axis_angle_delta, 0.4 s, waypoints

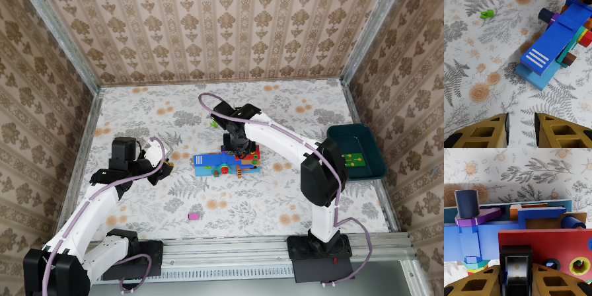R 307 -58 129, 18 -1 -98, -1 -100 1, 21. L 261 179 150, 50 -56 -67, -74 -67 0, 21. Camera -138 -9 939, 49 1 -87, -3 -100 -2

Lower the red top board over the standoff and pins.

right position: 0.1 0.2 -0.3; rotation: 0.78 -0.37 0.50 1.2; gripper: 0.5
left position: 0.0 0.0 0.0; gripper: 2.0
